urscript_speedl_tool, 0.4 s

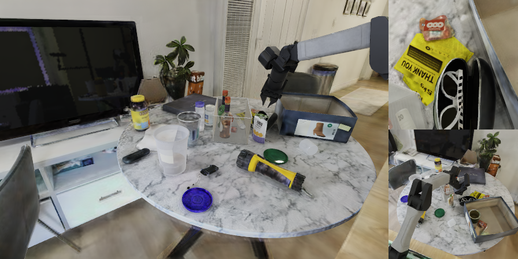R 311 292 797, 16 75 64, 85 23 -48, 19. Camera 433, 0 46 89, 100 0 0

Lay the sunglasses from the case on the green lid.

speedl(in_tool([0.004, -0.001, 0.038, -0.06, 0.09, -0.11]), a=5)
rq_move(189)
